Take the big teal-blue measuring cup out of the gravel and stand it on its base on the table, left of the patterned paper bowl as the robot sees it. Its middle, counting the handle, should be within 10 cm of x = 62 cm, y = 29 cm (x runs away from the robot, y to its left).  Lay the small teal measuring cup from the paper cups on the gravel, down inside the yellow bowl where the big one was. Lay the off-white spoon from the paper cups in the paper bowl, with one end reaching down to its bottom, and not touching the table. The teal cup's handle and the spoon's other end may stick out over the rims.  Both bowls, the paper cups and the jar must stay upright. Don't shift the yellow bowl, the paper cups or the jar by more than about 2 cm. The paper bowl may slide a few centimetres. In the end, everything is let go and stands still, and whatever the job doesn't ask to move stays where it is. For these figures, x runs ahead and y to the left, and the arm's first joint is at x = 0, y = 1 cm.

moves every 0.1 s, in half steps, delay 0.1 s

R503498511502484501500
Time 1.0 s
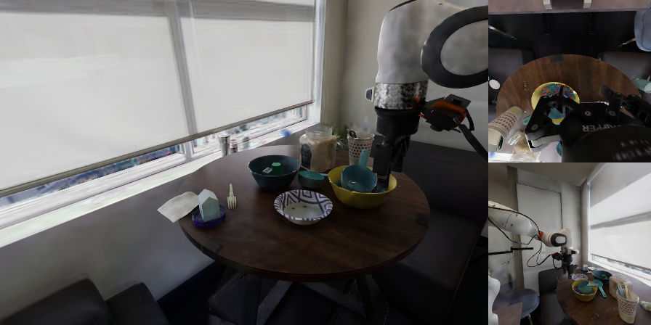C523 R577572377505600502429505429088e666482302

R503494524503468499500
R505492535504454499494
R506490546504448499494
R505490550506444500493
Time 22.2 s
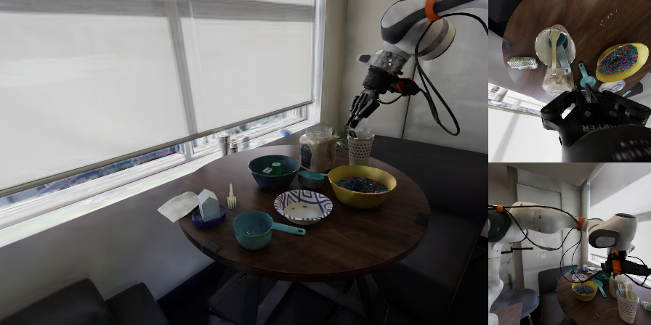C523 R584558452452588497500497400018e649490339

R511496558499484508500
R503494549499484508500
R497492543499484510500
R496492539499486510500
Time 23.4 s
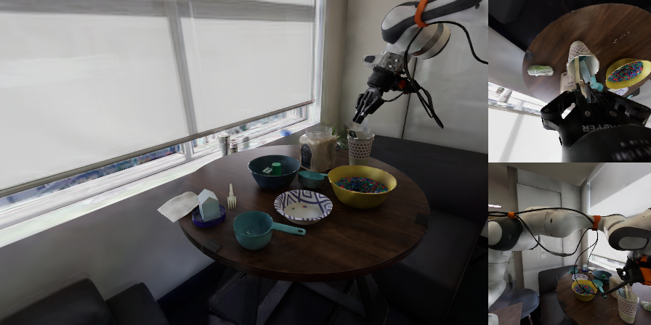C523 R595560467452588495504496400018e647497352

R475490505499488508500
R475490500501488509500
R473490498501488511500
R475490498499488510500
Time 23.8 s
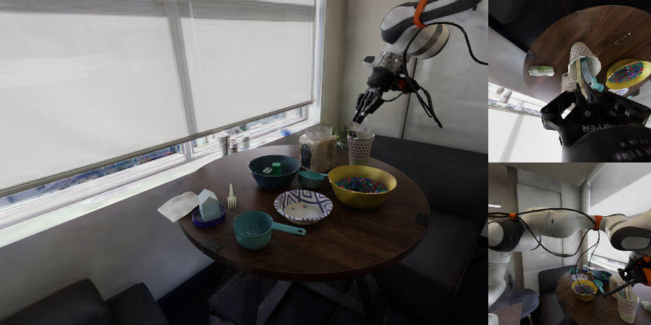C523 R594559467451587494505497400018e647498353

R479492500500490506500
R487496502501494504500
R491500501
R496500499
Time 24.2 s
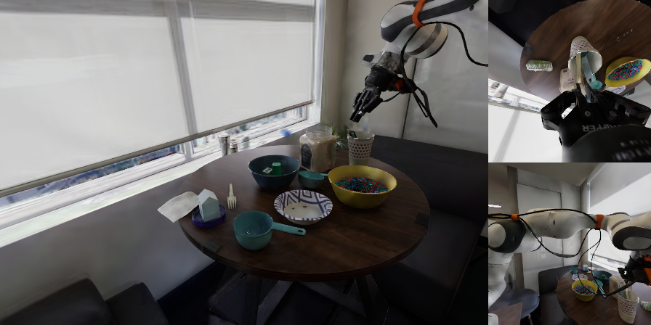C523 R592558467448585492509497400018e647499354

hold
hold
hold
hold
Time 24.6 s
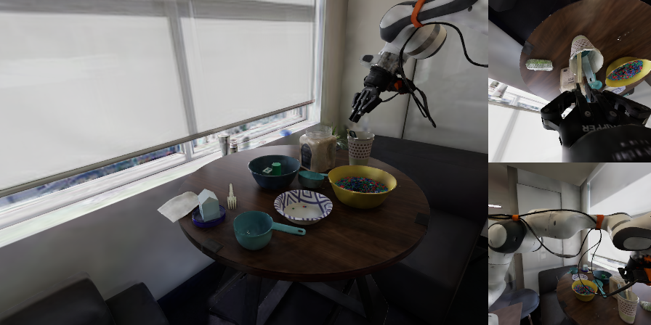C523 R591558467449585492510497401018e646500354

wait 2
R494516498496494501500
R490530497491490503500
R487538500491486503500
R491534510492490504500
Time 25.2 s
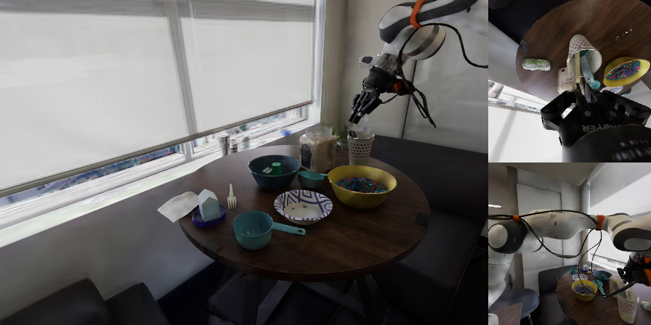C523 R590561465448585488513494401018e646501356

R492530512497494503500
R491522510
R490516505
R488514505
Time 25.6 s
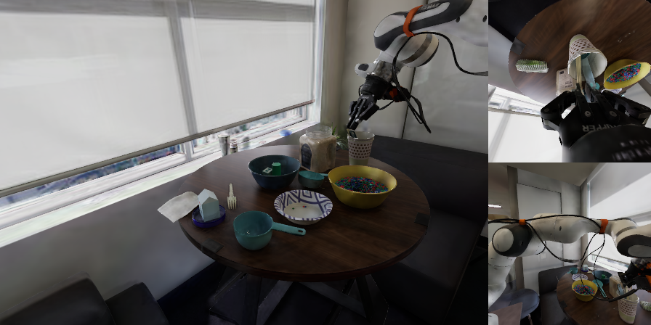C523 R589565466448584485515492402018e645503358

R488512505
R486516504
R486518504
R487518506
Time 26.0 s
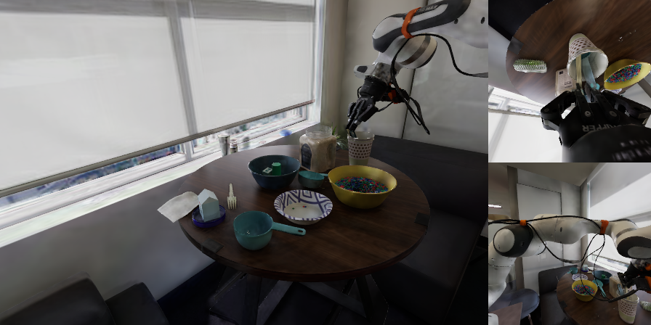C523 R588566465448584484516491402018e644503358

R489516507
R491512508
R491508508
R493508508
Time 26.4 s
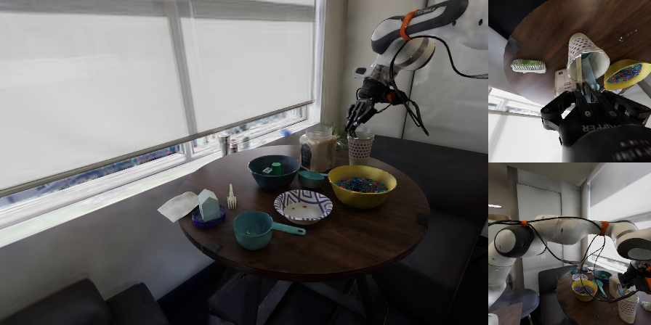C523 R588567465449584483517491402018e644504359

R493506508
R494508506
R499506504
R502504501
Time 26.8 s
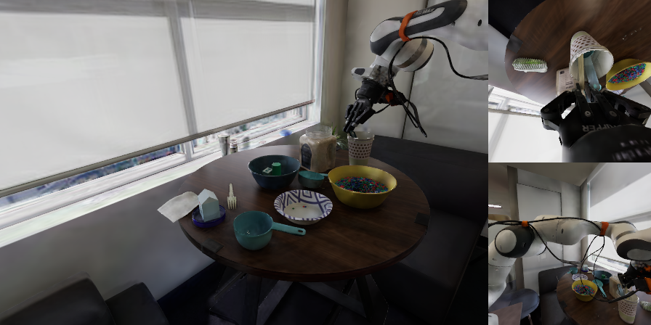C523 R586568466448584485516492402018e644504359

R504500499
R504498499
R503496499
R501496496
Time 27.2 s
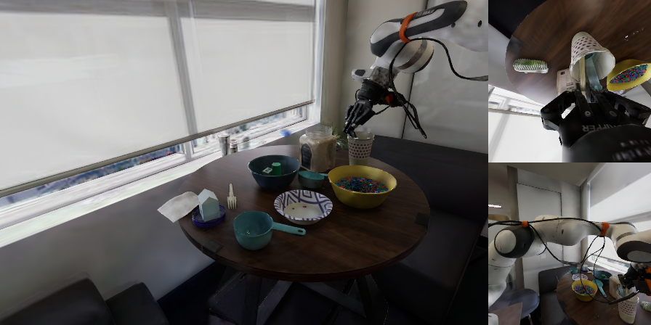C523 R587569466448584485516492402018e644504359

R499496496
R499496496
R501496496
hold
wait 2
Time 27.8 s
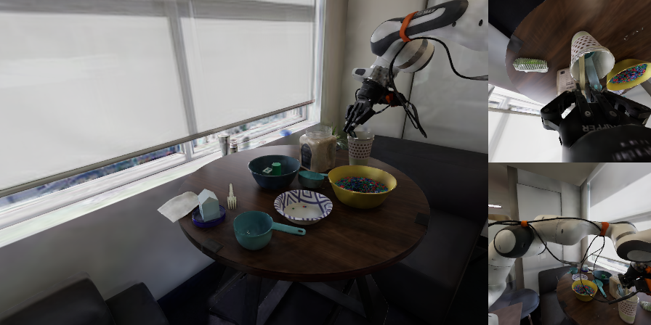C523 R587568466447584485516493402018e644504359

hold
hold
hold
hold
R500500500499500497482
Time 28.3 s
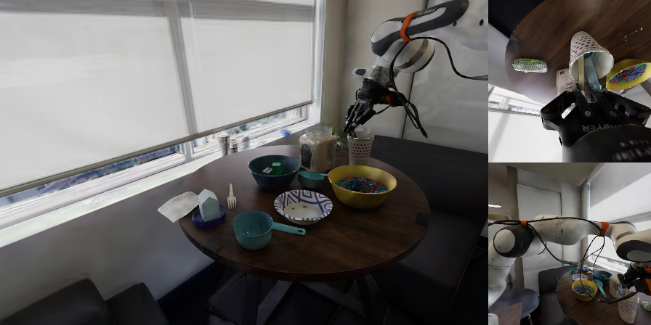C523 R587568466447584485516492402018e645503359

R500500500499500497482
R500500500499500497486
R500500500499500497493
R500500500499500497493
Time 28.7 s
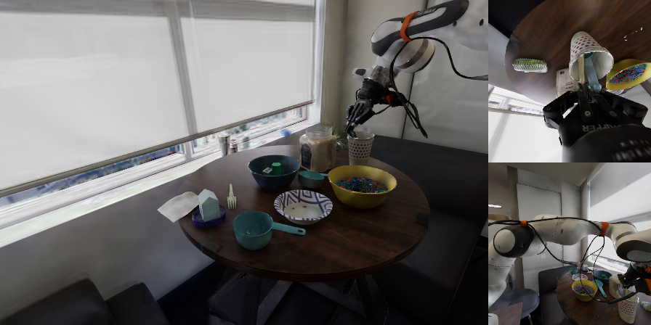C523 R587568466447584485516492402008e645503359

R500500500499500497493
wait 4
R503494499
R503488497
R503478497
R504468495
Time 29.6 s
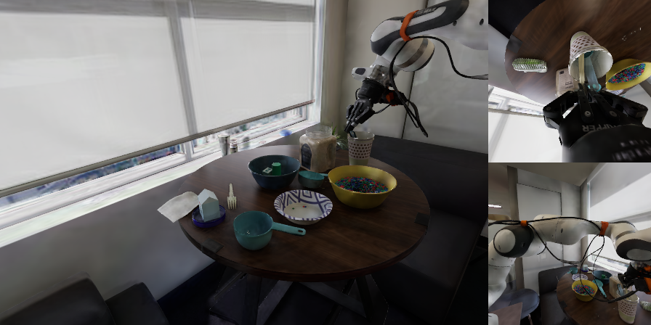C523 R587567466448584485516492402008e645503358

R506448494501500503493
R506432494
R511414493505500504493
R513400494505500504493
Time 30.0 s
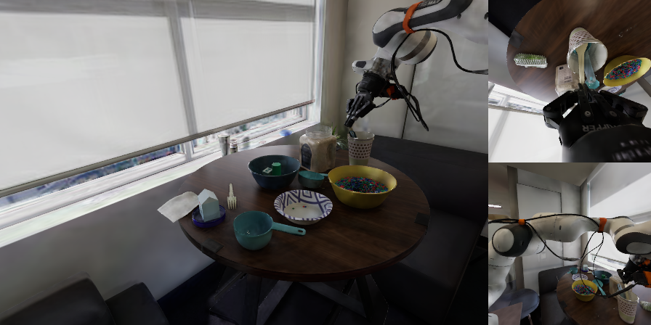C523 R586559465448584486517493402008e645502357

R512394495507500504493
R512390495507502504493
R509392497507502504493
R509396499505500504493
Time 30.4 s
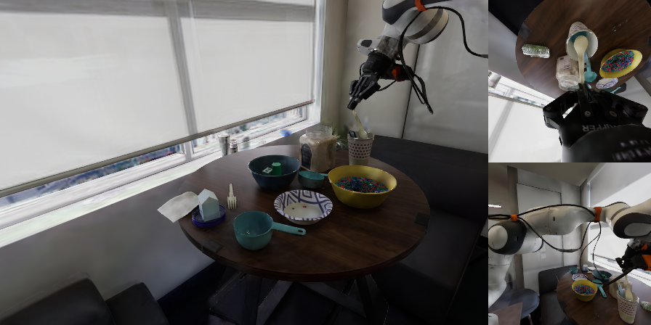C523 R587542464446583489516498401008e647500355

R506430500
R505462504
R503490505
R500504506
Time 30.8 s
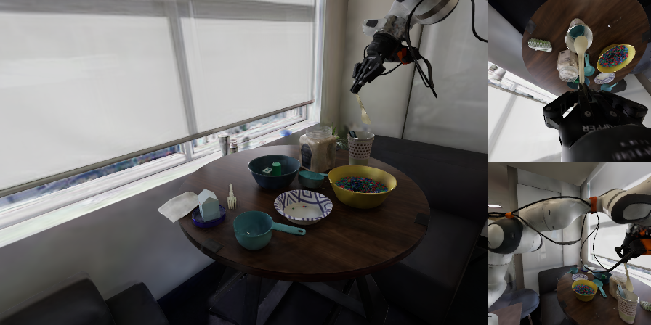C523 R588532463445583491516500401008e648499355

R500508506
R500506506
R500504506
R501500504
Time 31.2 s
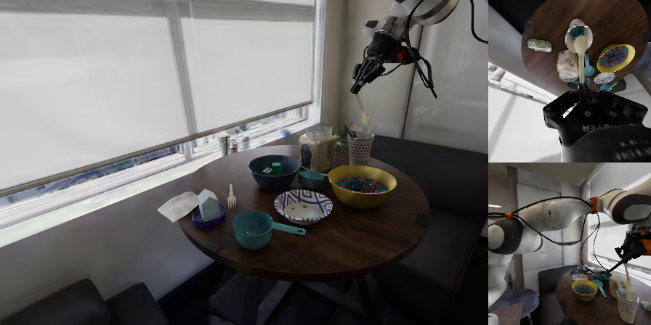C523 R588533463445583490516499401008e648500355

hold
R497496501
R496496499
R496498499
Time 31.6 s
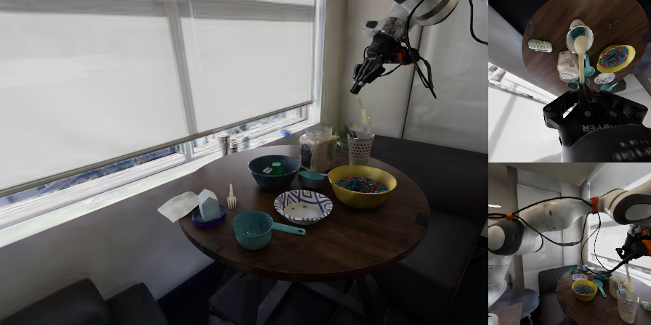C523 R588533464445583490517500401008e648500356

hold
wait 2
R482508477501502496493
R464516455505504491493
R450524434507506485493
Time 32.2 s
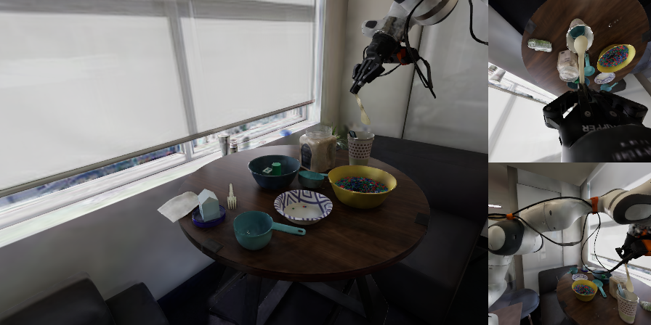C523 R586534463446583490516499401008e648499355

R459522437507506485493
R461522425509506484493
R466526422509508484493
R466532416510508482493
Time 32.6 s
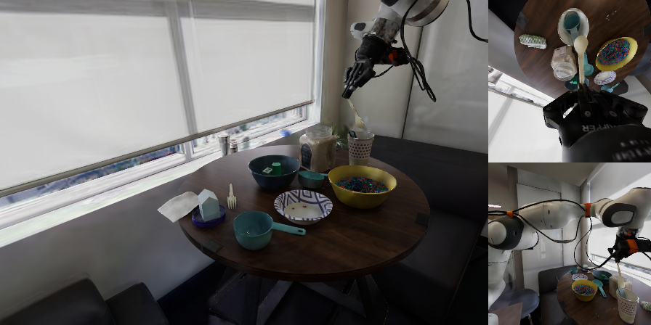C523 R577536455452587493514500401007e646495347

R476528429509506486493
R473530428511506487493
R472532430511506485493
R464536423512508483493
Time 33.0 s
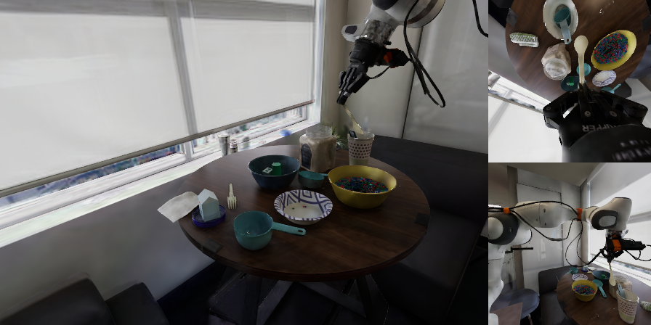C523 R570539446458591496512501401007e646491339

R472530436511506487493
R468530437511506487493
R467532439513506487493
R462536435513506485493
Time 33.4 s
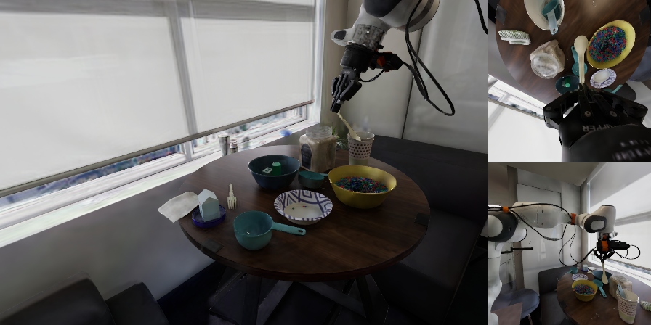C523 R563543437464593499509502400007e646489334

R471528447513504487493
R467530447513504487493
R464530449513506485493
R455534444513506485493
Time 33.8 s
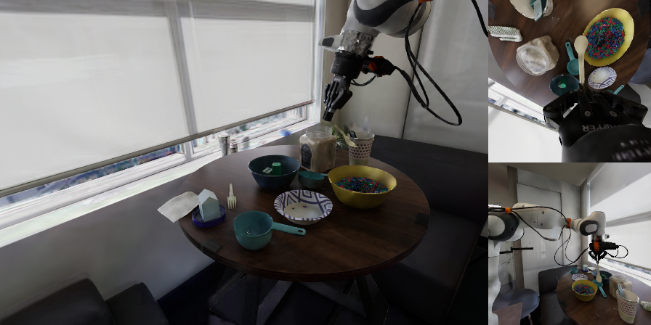C523 R555547429470596502507504400007e644488331

R466528455513504487493
R462528456513504487493
R459530457513504487493
R449536456513504487493
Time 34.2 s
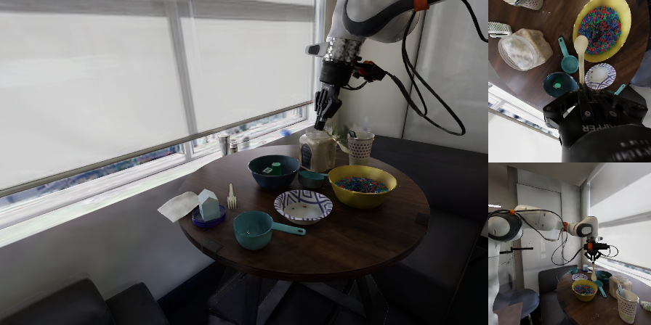C523 R546551420478597504505506400007e642488329

R458532468512502489493
R452534468512502489493
R449536469513504487493
R438536465515504486493
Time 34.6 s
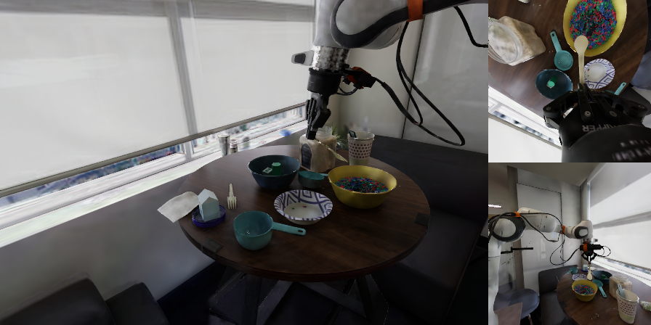C523 R540556414483598506504507400007e639489328

R447528475514502490493
R441526475514502490493
R438526476514502490493
R431530472514504488493
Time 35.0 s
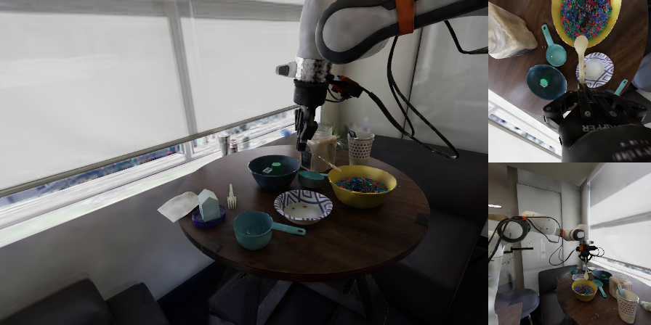C523 R530561406489599510502510401007e633491329

R444524478512502489493
R443526473511502487493
R442526471511502485493
R436528465512502483493
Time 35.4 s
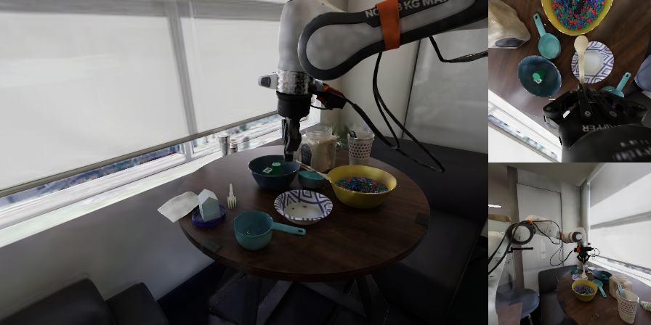C523 R522565401494599512501512401007e627494329

R448520473511502487493
R445528474511502487493
R447534475511502487493
R445538474511502485493
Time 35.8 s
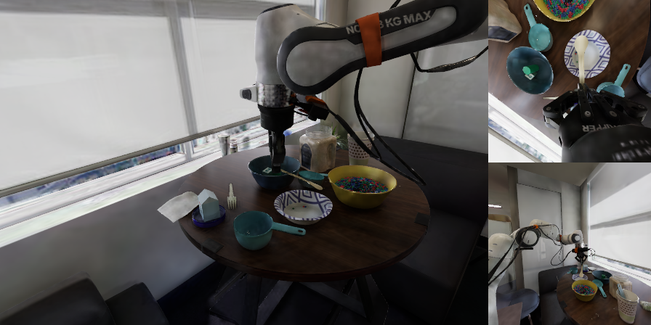C523 R514570395499599514499514401007e620498330

R451550476510500488493
R461554483509500492493
R473552491508500494493
R484536499508498496493
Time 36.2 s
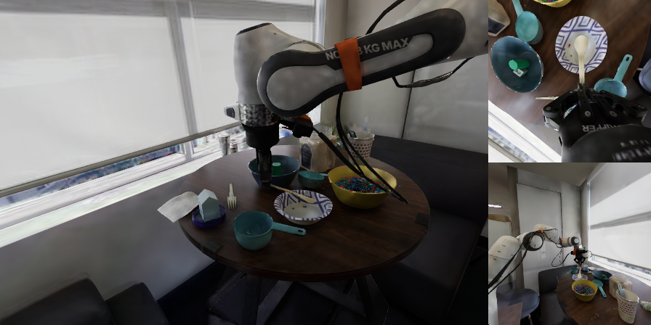C523 R508578390504599515499515401007e614503330

R488528505509498499493
R489524507508496501493
R491522508508496501493
R492522506508496501493
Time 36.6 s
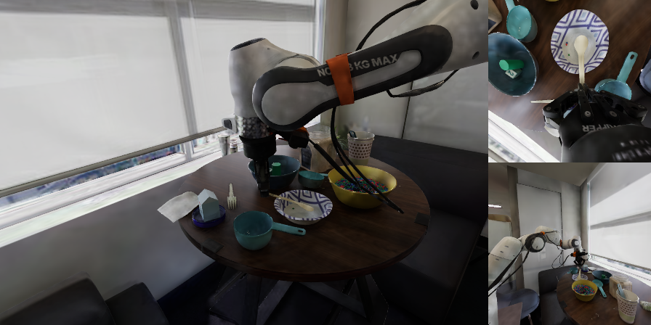C523 R507583390505599514498514401007e612505331

R494522506508496501493
R494520506510496501493
R496518505510496501493
R498518506510496501493
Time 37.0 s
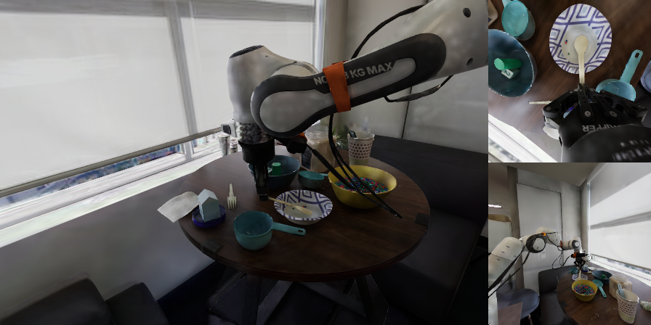C523 R506586390505599514498514401007e611506331

R499516504508496501493
R501512503508496501521
R501508503508496501521
R501508503508496501519
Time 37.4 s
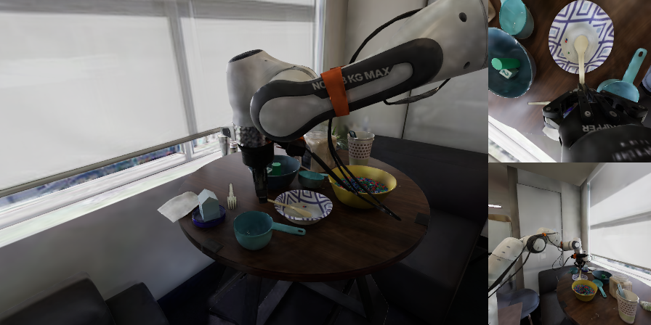C523 R506587390505599514498514401018e611506331

R501506503508496501510
R501506503508496501500
R502504501508496501500
R503500497506498502500
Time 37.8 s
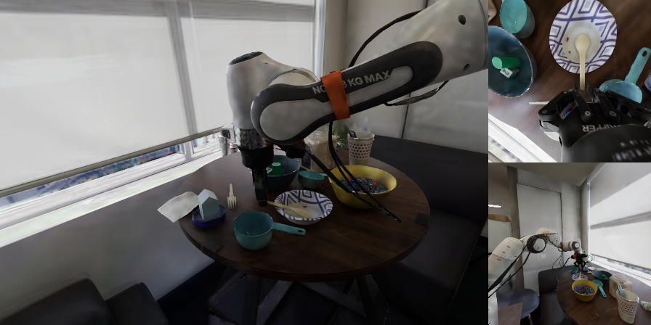C523 R505588391505598517499517402028e611506331

R505496497
R509492499
R510492501
R508494502
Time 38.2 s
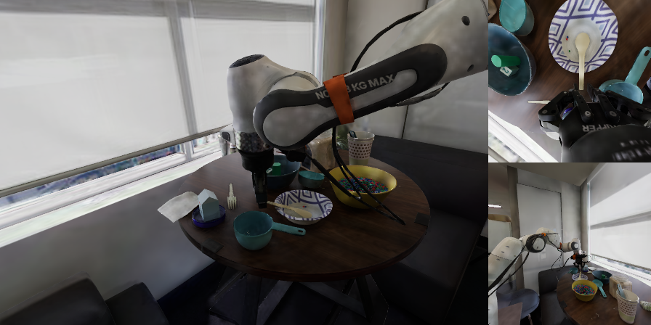C523 R506588390504598518500518402028e611505331

R503498503
hold
R497504501
R496504501
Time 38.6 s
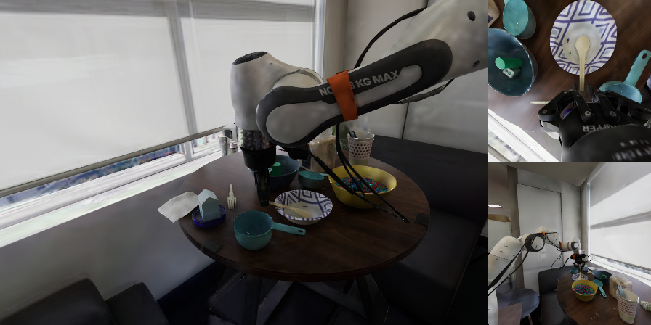C523 R507587391504598518499518402028e612504330

R496502499
R496502501
R496502501
R496502501
R496502501
R496502501
R497502501
R497502501
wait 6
R498462499
R500424500
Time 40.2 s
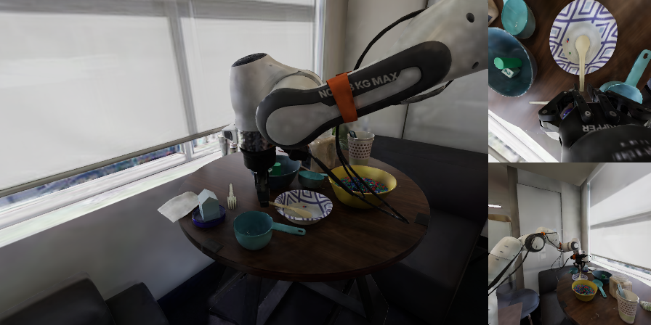C523 R506586391503598519499519402028e613504330

R529408520495492503500
R564402537490484505500
R587422549487480506505
R601442551483480507505
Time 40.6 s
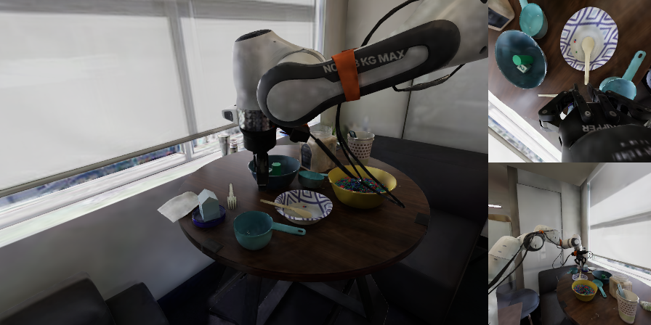C523 R510573399498598518503518402032e617501331

R606462544483478507500
R578482519486482506500
R573486515487482508500
R570486516488480511500
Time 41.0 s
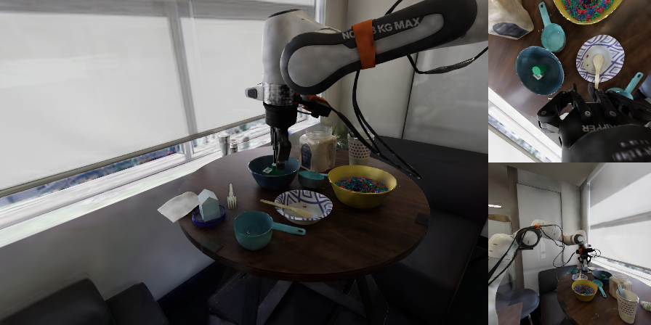C523 R520569406495599513508514401034e624497333

R577482527488478511500
R565484519491484510500
R569484522491484510505
R569484522491482510505
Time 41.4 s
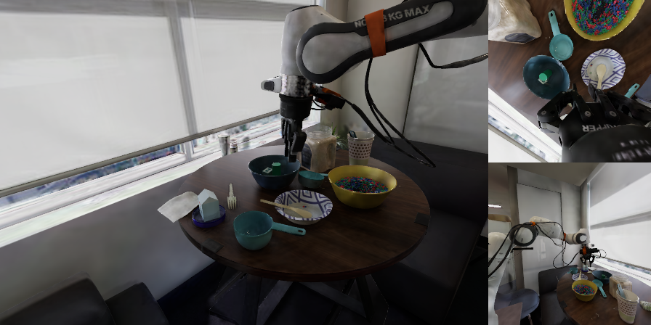C523 R528566413491599509514511402035e629494333

R577484529490480512500
R561488520493484510500
R564488523493484510500
R566488523492482512500
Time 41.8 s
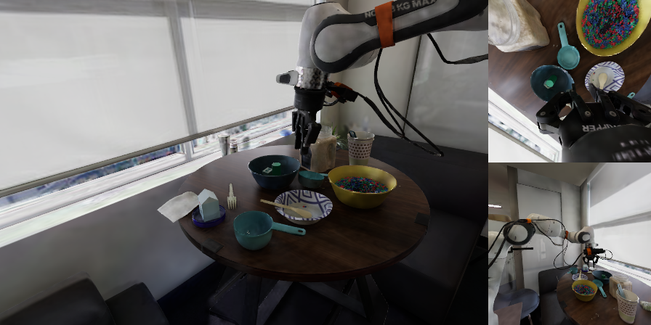C523 R537565420487599506519508402039e634493334

R572486530489480513500
R559488519493484510500
R565488521493484510500
R565488519491484510500
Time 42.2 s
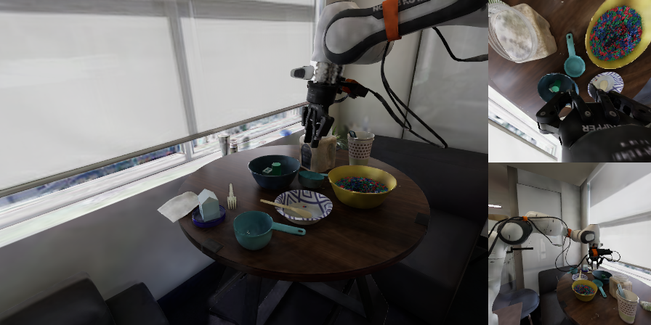C523 R546563428482598503524507403039e637492336

R574488524488482511500
R561490513489484509500
R564488516489484509500
R563486518489482509500
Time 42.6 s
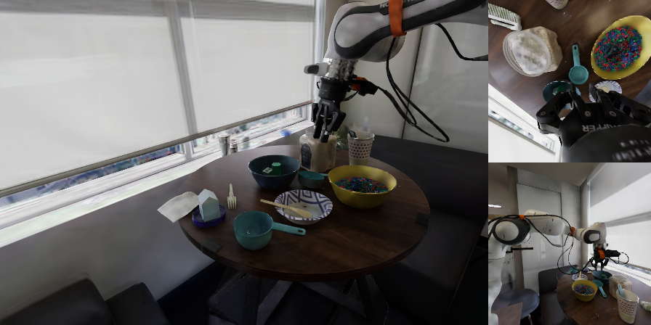C523 R556563435478598499529506404039e640492338

R570482524489480509500
R553482517491484508500
R553482523491484510500
R554484528489482509500
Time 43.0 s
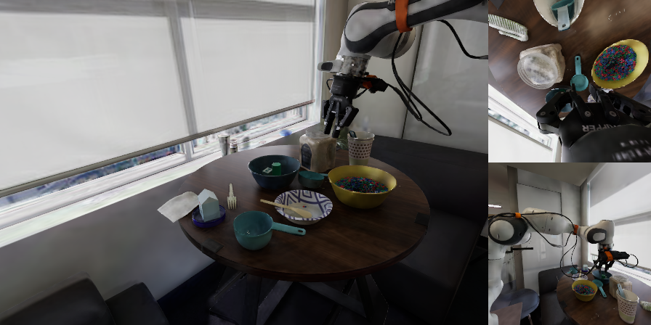C523 R566561441476597496533504406039e643492340

R562486537488480511500
R545488529491484510500
R548490534491484510500
R550488535489482509500
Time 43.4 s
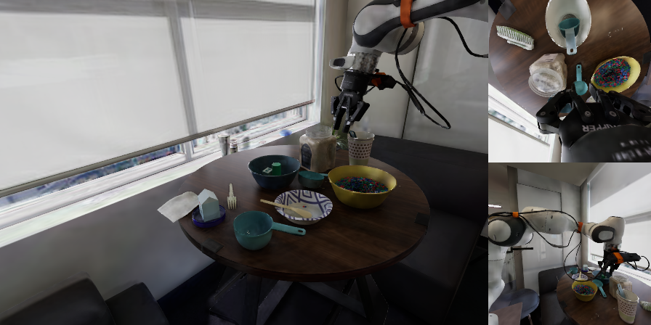C523 R575560447473596492537503407039e644494344

R553486538488482511500
R542488532490484512500
R536488531491484510500
R528490524493484510500
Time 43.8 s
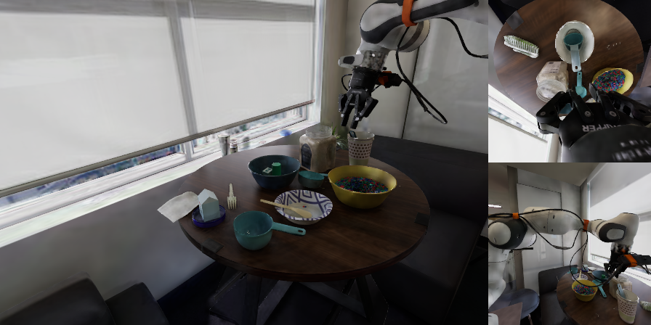C523 R583559453471595489541501409039e645496348

R523488520493486510500
R520488517493486508500
R519488512493488508500
R514488509493488508500
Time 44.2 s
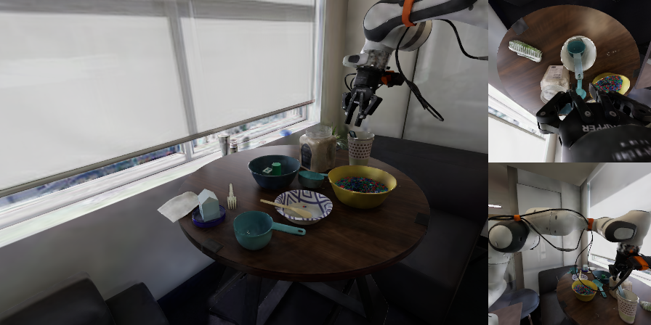C523 R587559457470594486544501410039e645498352

R511490506493488508500
R511490504493490508500
R511490504493490508500
R511490504493490508500
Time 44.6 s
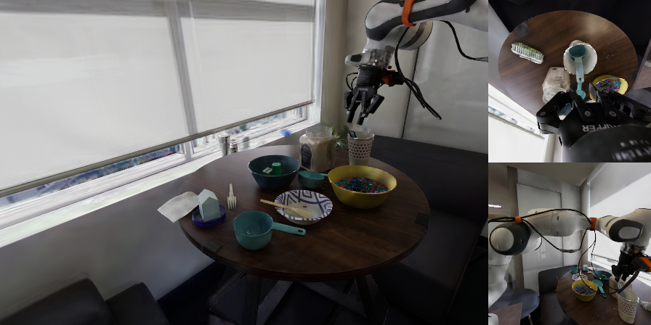C523 R589559459469594485545500411039e646500355

R508490501496490507500
R503490497496490507500
R499492491496492507500
R497490489496492507500
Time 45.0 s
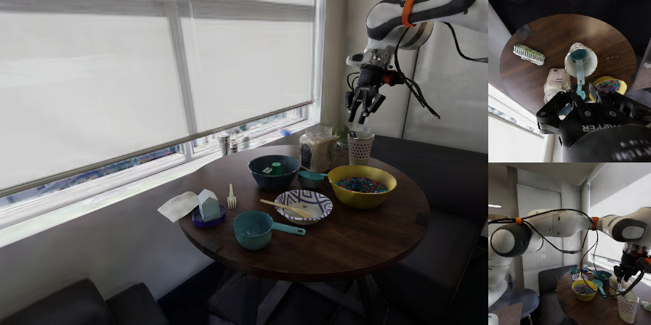C523 R591558460469594485546500411039e646501356

R497492489496492507500
R497492489496492507500
R499492491496494505500
R499496496497496503500
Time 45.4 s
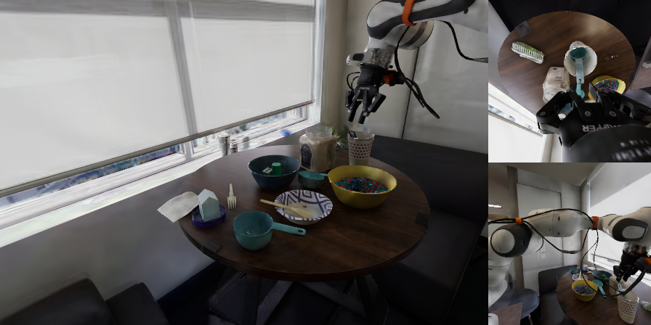C523 R590558459468593483548500412039e646501357

R499498497
hold
hold
hold
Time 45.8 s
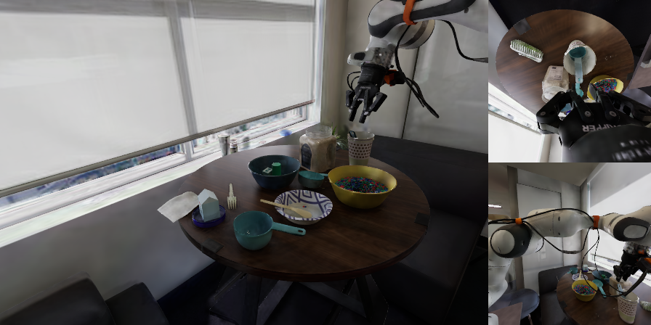C523 R590557459467593482549500413039e646502357

hold
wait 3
R502518501
R501532503503500499500
R501542503
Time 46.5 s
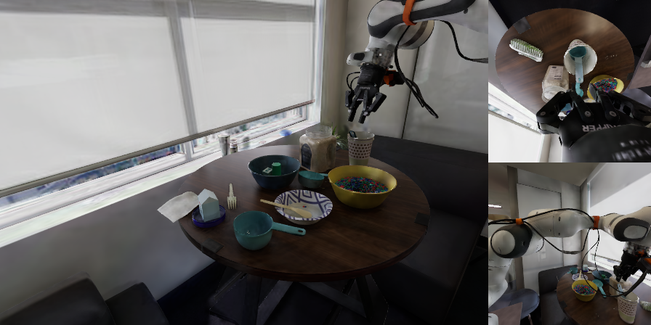C523 R590558459467593481549499413039e646502358

R501540503
R499538502
R496532499506500500500
R494530498506500500500
